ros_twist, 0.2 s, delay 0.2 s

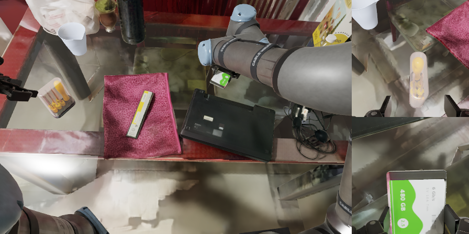R 688 -302 15, -1 0 -100, 60 80 -1, 70. L 537 393 183, 45 -36 -82, -63 -78 -1, 70. Camera 67 14 762, 50 -10 -86, -11 -99 6

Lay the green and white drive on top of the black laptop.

right_twist: {linear: {x: 0.000, y: -0.001, z: 0.049}, angular: {x: 0.00, y: 0.00, z: 0.00}}
right_gripper: {position: 0.030}
left_twist: {linear: {x: 0.000, y: 0.000, z: 0.000}, angular: {x: 0.00, y: 0.00, z: 0.00}}
left_gripper: {position: 0.070}
